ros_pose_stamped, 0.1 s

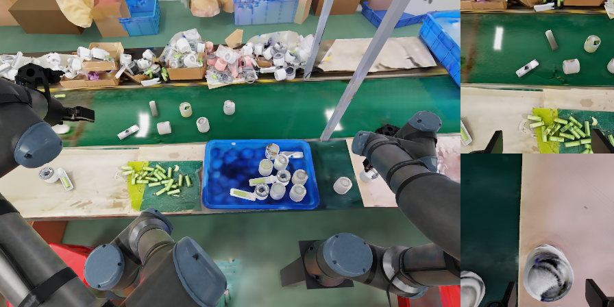R 327 -611 84, 0 0 -100, 1 -100 0, 71. L 370 413 426, 48 1 -88, 2 -100 0, 87. Camera -98 -22 975, 51 -1 -86, -5 -100 -2
right_pose: {position: {x: 0.3271, y: -0.6113, z: 0.0840}, orientation: {x: 1.000, y: 0.003, z: 0.000, w: 0.000}}
right_gripper: {position: 0.0711}
left_pose: {position: {x: 0.3697, y: 0.4126, z: 0.4264}, orientation: {x: -0.968, y: -0.007, z: -0.249, w: 0.003}}
left_gripper: {position: 0.0875}

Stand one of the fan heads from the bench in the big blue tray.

right_pose: {position: {x: 0.3270, y: -0.6104, z: 0.0444}, orientation: {x: 1.000, y: 0.003, z: -0.001, w: 0.000}}
right_gripper: {position: 0.0707}
left_gripper: {position: 0.0876}
